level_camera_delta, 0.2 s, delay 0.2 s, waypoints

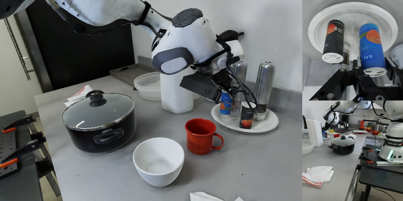R 250 280 572, 50 79 36, -55 -3 84, 41. Camera 396, -4 44 90, 100 9 0

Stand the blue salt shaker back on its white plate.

R512536506498497499460
